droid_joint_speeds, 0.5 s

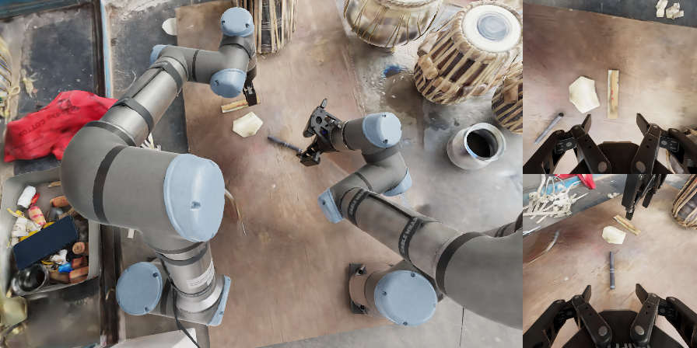R joints -56 -97 -142 -5 106 -29, 416 -97 81, 21 47 -86, 91 -41 0, 88. L joints -98 -116 -95 -59 90 -118, 594 85 70, -1 0 -100, 94 33 -1, 88. Camera 82 -3 968, 26 4 -97, 3 -100 -3

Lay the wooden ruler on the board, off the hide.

done
